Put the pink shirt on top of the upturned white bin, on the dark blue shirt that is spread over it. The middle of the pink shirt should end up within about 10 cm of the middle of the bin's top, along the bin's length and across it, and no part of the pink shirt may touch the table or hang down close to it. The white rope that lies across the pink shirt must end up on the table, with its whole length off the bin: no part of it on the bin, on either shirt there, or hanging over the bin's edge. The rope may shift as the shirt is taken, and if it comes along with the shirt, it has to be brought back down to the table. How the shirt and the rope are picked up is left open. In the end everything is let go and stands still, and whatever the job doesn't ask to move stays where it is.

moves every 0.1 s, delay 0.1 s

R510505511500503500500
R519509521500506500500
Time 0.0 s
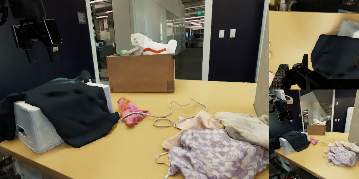C516 R435511371506600506410502544088e379409265

R529513531501508500500
R526511528500507500500
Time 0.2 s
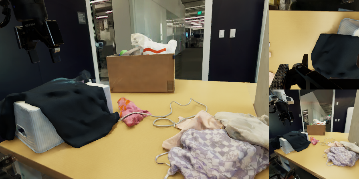C516 R437512373506600507411502546088e380409268

R530513530500508501500
R532513533500509500500
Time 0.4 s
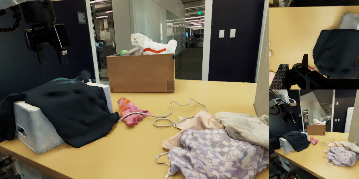C516 R441515377505600507413501550088e384409274

R536513537500510500500
R529510530500508500500
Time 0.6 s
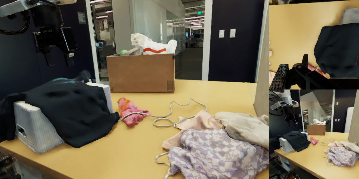C516 R444516380505600507415501552088e386409277

R531511531499508500500
R533512533500508499500
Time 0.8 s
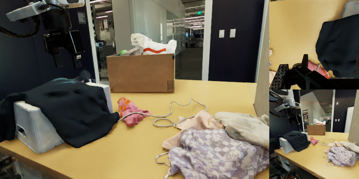C516 R447518384505600507417500556088e389410282

R536513537500510499500
R530510530500508499500
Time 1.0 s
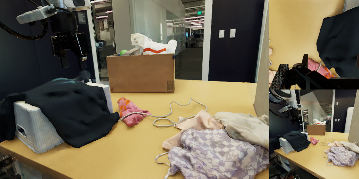C516 R451520388505600507419500559088e392411287

R532511531499508499500
R534512533499508499500
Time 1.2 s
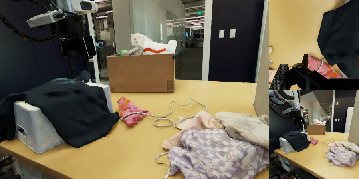C516 R455522392504600507421499562088e395413291

R537513536500509499500
R530510528499507499500
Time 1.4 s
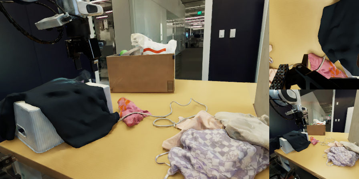C516 R458523397505600507423499564088e398415295

R531512529499508499500
R533512531499509499500
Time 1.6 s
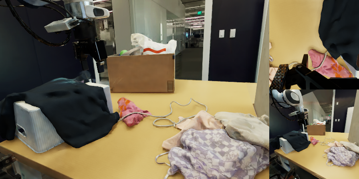C516 R462525401505600508426499567088e401417300

R536513535499510499500
R529510527498508500500
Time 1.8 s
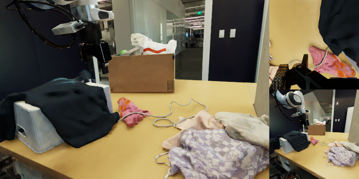C516 R466527405505600508428498570088e404420304

R530512527498508500500
R532512529498508500500
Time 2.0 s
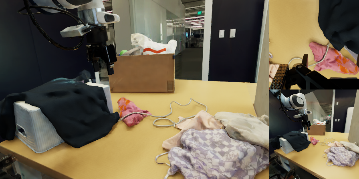C516 R470529409506599508431498572088e407423308

R535512533498510500500
R528510526498508500500
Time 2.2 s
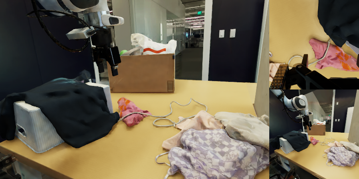C516 R474530413506599508434498575088e409426311

R529511528498508501500
R530512530498509501500
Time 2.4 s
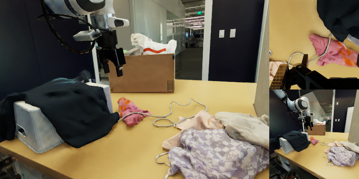C516 R478532417506599508437498577088e412430315

R532512533498509501500
R527511528499508501500
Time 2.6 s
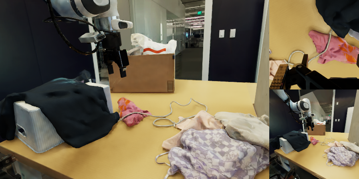C516 R481534420506600507439498579088e414435319

R525511526499507501500
R522509523499507501500
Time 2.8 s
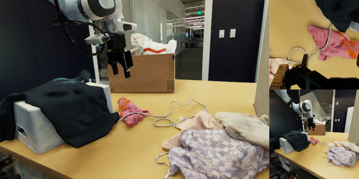C516 R485536424507600507442498581088e417440322

R520507521499506501500
R517505519499506501500
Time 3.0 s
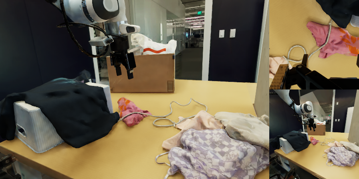C516 R488537427507600507444498583088e418444325

R514504516499505501500
R512504513499504502500
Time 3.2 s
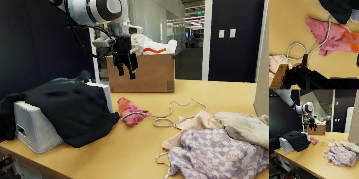C516 R490538430507600507446498584088e420449327

R510503511500504502500
R510503510500504502500
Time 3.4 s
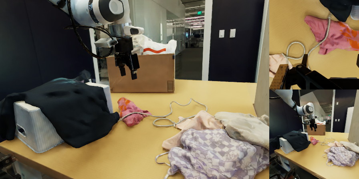C516 R491539431507600506447499585088e421451328

R509502509500504502500
R508502509500504502500
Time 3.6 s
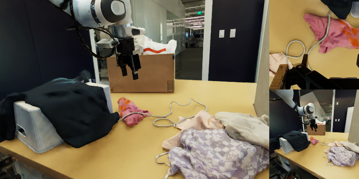C516 R493539432507600506448498585088e422453329

R505502507500503502500
R503501505500503502500
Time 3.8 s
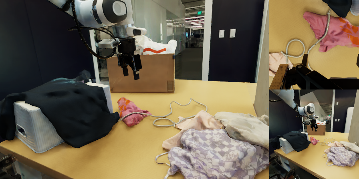C516 R494540433507600506448498586088e422455330

R501500503
hold
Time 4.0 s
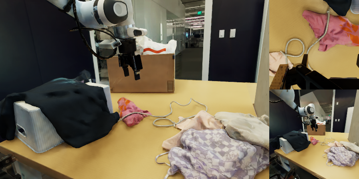C516 R495540434508599507449498586088e423457330

hold
hold
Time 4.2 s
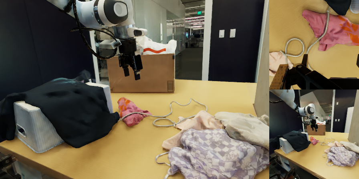C516 R495540434507600507449498586088e423457331

hold
hold
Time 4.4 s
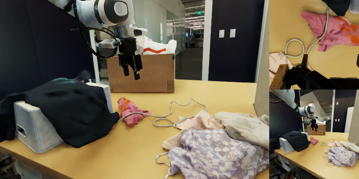C516 R494540434506600506450498586088e423458331

hold
hold
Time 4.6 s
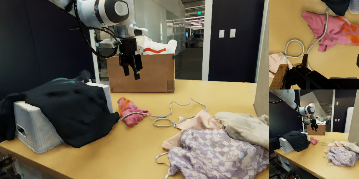C516 R495540434506600506450497587088e423458331

hold
hold
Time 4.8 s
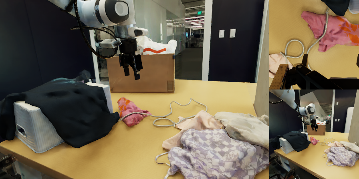C516 R495540434506600506451497587088e423459331

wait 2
R506510499501507498490
R512521499503513497490
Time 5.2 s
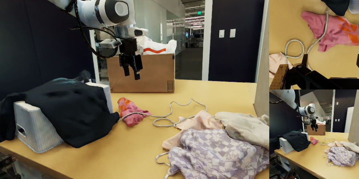C516 R495540434506600506451497587088e423459331

R518530500505519496481
R520537501506521495490
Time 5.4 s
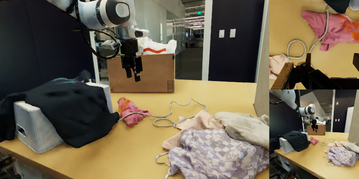C516 R497542434507600507458497591078e424460331

R519539501506522495480
R518538501507522495490
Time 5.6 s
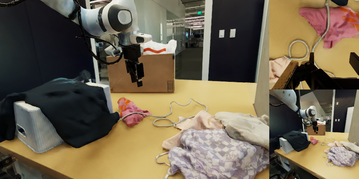C516 R501549434511599509471495595067e424462332

R518536501507522495480
R518535500507523495490
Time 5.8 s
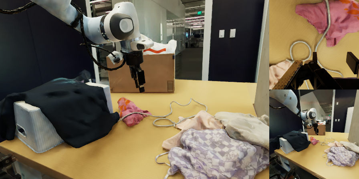C516 R504555434514599510482492598057e425465333

R518534500507523495480
R518534500507523494489
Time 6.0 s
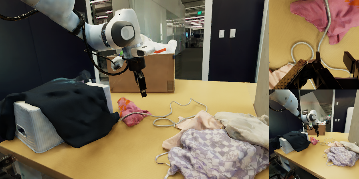C516 R506558434516598511491490599047e425467333

R517535501507522494480
R515536501507522494490
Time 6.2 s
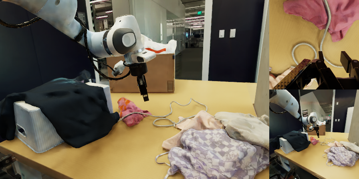C516 R509563433520597512503488599037e425470334

R511538501505516496491
R508537502503509497500
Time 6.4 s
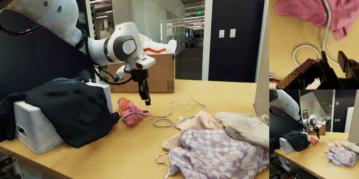C516 R511569433523597512513485598027e425473335

R507534504502504498500
R506522506502501498500
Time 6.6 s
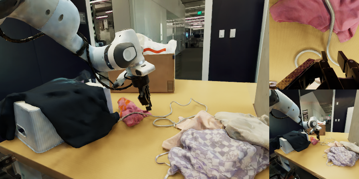C516 R512576432524596510519485597027e425477336

R506518506503500498500
R505515506503500498500
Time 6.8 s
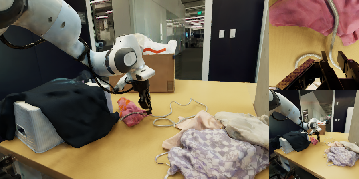C516 R512579432525596510519485597027e426480336

R505515505503500498500
R505514504
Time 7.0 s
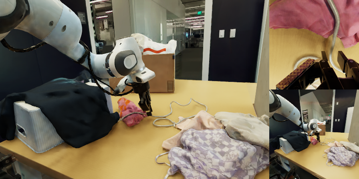C516 R512581433525596511519484597027e426482337

R505513504
R505512503
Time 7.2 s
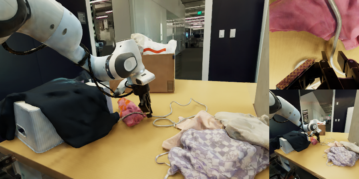C516 R512583433525596511519484597027e426483337

R505511503
R505511503
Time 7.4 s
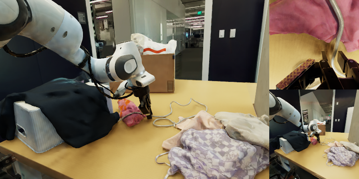C516 R512585433525596511519484597027e426484337

R505509503
R505506504
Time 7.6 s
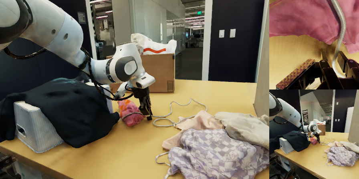C516 R512586433525596511519484597027e426486337

R504503504
R504503503
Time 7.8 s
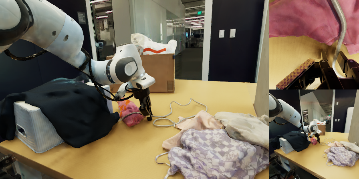C516 R513586433526596511519484597027e426486337

R504503502
R503503502
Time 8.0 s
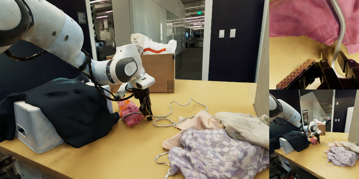C516 R513586433526596511519484597027e426487337

R503503501
R502503500
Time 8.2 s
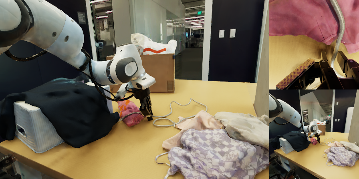C516 R513586434526596512519483597027e426487337

R500503500
R499504499
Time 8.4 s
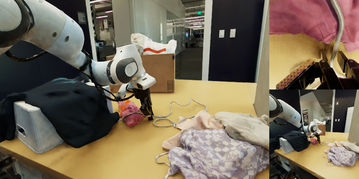C516 R514586434527595513519482597027e426487337

R498504499
R498504499
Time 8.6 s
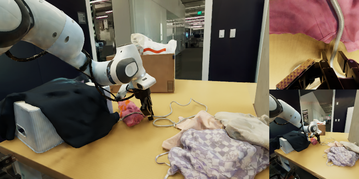C516 R514586434527595513519482597027e426487337

R498504499
R498504499
R498504499
R498505499499500501487
R498506499499500501487
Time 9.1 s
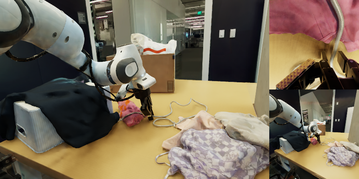C516 R514586434527595513519482597026e426487337

R498506499499500501475
R497504499500500501485
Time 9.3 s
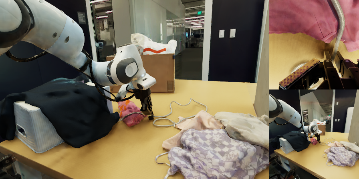C516 R514586434527595513519482596014e426487337

R497504499499499501487
R497503500499499501494
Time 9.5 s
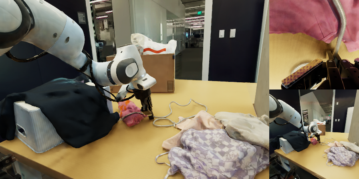C516 R514587434527595513519482596007e427487336

R497503500499499501494
R497503500499499501494
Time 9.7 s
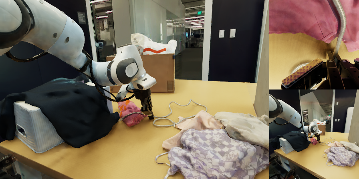C516 R514587434527595513519482596007e427487336

R497503500
R497503500
R497503500
R497503500
R499479497499497501494
R502454495498494500494
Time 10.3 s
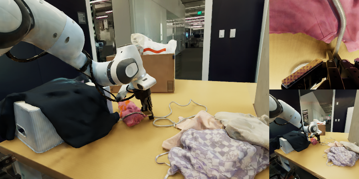C516 R514587434527595513519482596006e427487336

R504432492498492500494
R505413489497490501494
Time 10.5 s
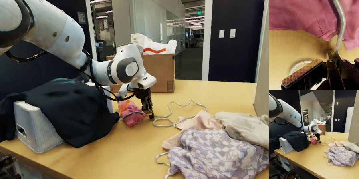C516 R516582434528595514516481597006e427485336

R500427486496492502494
R498435480495489502494
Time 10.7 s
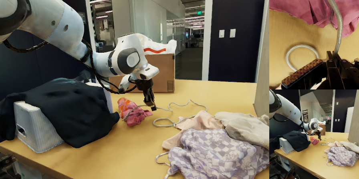C516 R518573435529595515513480597006e427480335

R498443476494486502494
R499457474492481501494
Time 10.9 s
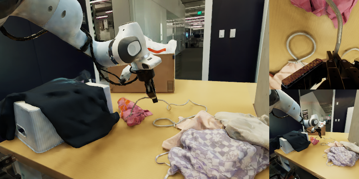C516 R520565434528595516508481598006e427475334

R500466474491477501494
R501477474491474500494
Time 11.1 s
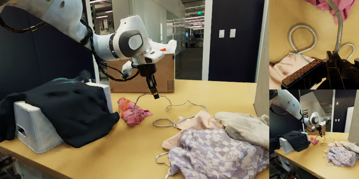C516 R521560432527595517500483598006e428471333

R502484474490473500494
R503490475490472499494
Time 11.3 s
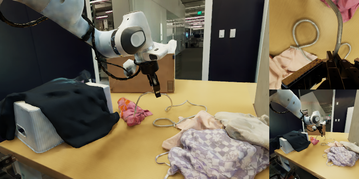C516 R522559429525595517488485598006e429469331

R503493476490472499494
R503498478491472498494
